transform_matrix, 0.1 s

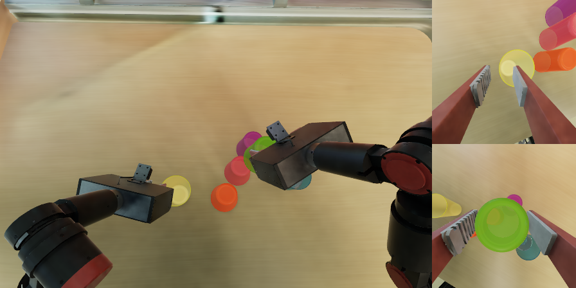R 458 -72 206, 38 23 -90, 50 -87 -1, 57. L 390 175 135, 29 -22 -93, -26 -96 15, 29. Camera 297 60 682, 34 -5 -94, -2 -100 4
right matrix: 0.779 0.498 0.382 0.458 0.444 -0.867 0.226 -0.072 0.443 -0.006 -0.896 0.206; gripper: 0.057
left matrix: 0.920 -0.257 0.294 0.390 -0.196 -0.955 -0.223 0.175 0.338 0.148 -0.929 0.135; gripper: 0.029

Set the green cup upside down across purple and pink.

right matrix: 0.780 0.498 0.379 0.457 0.444 -0.867 0.225 -0.070 0.441 -0.007 -0.898 0.196; gripper: 0.017
left matrix: 0.919 -0.264 0.293 0.391 -0.205 -0.954 -0.218 0.174 0.337 0.140 -0.931 0.123; gripper: 0.028
